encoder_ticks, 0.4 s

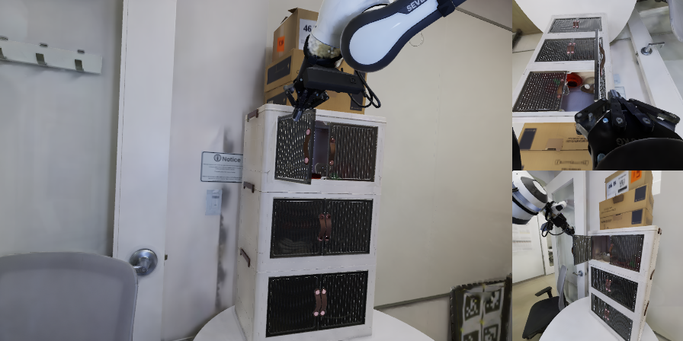R joints 2 -5 5 -116 -37 150 53, 682 42 764, 68 -25 -69, 35 94 1, 0. Camera 111 561 629, 82 -57 -3, -57 -82 5
2067,1997,2100,726,1629,3752,2646,0

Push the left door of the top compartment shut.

2050,1938,2041,640,1681,3823,2535,0
